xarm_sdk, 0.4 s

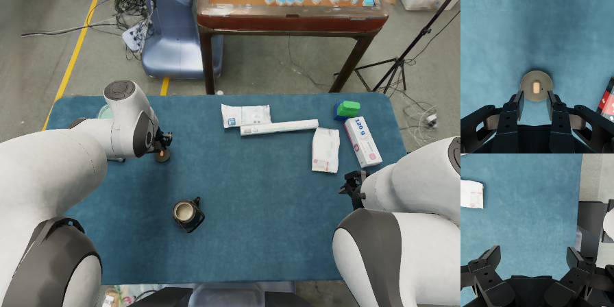R 331 -254 313, 1 -1 -100, -100 -1 -1, 85. L 571 267 83, 0 1 -100, -13 99 1, 30. Camera 234 4 876, 38 1 -93, 4 -100 0
right.set_servo_cartesian([330.9, -253.8, 313.2, -179.6, -0.6, -89.5])
right.set_gripper_position(849)
left.set_servo_cartesian([570.5, 266.6, 83.3, 179.6, 0.1, -172.4])
left.set_gripper_position(303)

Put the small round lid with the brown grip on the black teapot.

left.set_servo_cartesian([572.2, 266.6, 77.3, 179.9, 0.2, -172.6])
left.set_gripper_position(302)
